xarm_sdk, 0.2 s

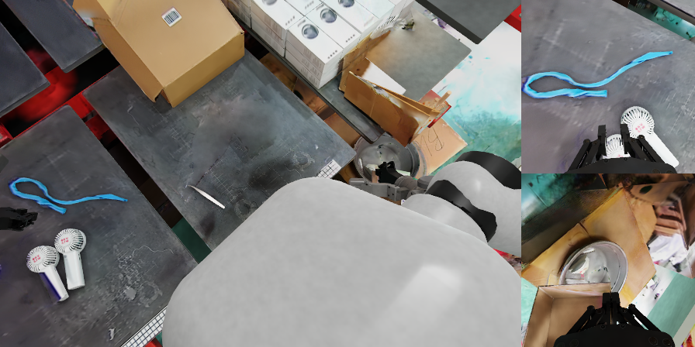R 99 -447 -96, 48 -31 -82, 66 -49 57, 2. L 536 287 125, 17 -29 -94, -87 -50 0, 18. Camera 95 23 816, 24 -22 -95, -68 -74 0
right.set_servo_cartesian([99.4, -446.9, -96.5, 145.1, -2.0, 54.4])
right.set_gripper_position(23)
left.set_servo_cartesian([536.1, 286.8, 125.4, 180.0, -19.9, -60.0])
left.set_gripper_position(212)

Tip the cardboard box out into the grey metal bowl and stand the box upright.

right.set_servo_cartesian([106.3, -415.3, -64.4, 155.0, -14.2, 47.9])
right.set_gripper_position(0)
left.set_servo_cartesian([536.1, 286.8, 125.4, 180.0, -19.8, -60.0])
left.set_gripper_position(226)
